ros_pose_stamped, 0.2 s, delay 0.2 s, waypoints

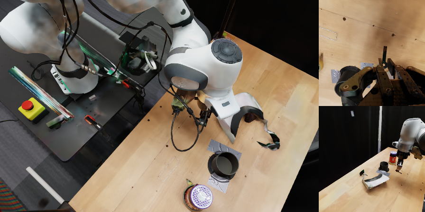R 509 174 107, 7 0 -100, -35 94 -3, 18. Camera 581 -147 785, -30 33 -90, 74 67 0
pose: {position: {x: 0.5094, y: 0.1743, z: 0.1066}, orientation: {x: -0.180, y: 0.983, z: -0.007, w: 0.034}}
gripper: {position: 0.0178}

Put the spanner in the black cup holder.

pose: {position: {x: 0.5869, y: 0.1495, z: 0.1091}, orientation: {x: -0.165, y: 0.984, z: 0.004, w: 0.070}}
gripper: {position: 0.0000}
